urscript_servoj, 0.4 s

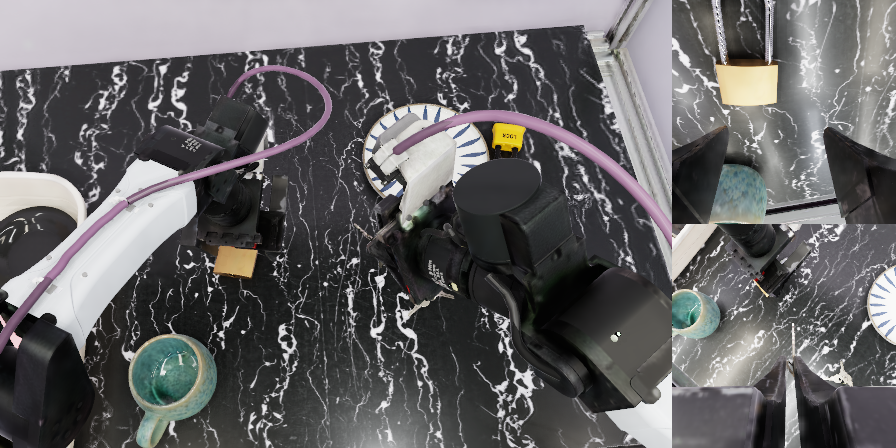R joints 33 70 74 -37 -7 1, 281 -89 299, 63 57 -53, 63 -77 -8, 6. L joints -30 127 108 -60 0 -20, 382 76 81, 18 -10 -98, -19 -98 7, 80. Camera 55 -33 847, 41 -2 -91, -9 -100 -1
servoj([0.5819, 1.2204, 1.2918, -0.6431, -0.1281, 0.0242]) # right
rq_move(238) # right
servoj([-0.5304, 2.2092, 1.8873, -1.0461, -0.0015, -0.3421]) # left
rq_move(20) # left

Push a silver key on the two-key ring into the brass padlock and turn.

servoj([0.5981, 1.1895, 1.3128, -0.6523, -0.0541, 0.0687]) # right
rq_move(255) # right
servoj([-0.5192, 2.2781, 1.9159, -1.0706, -0.0389, -0.2776]) # left
rq_move(18) # left
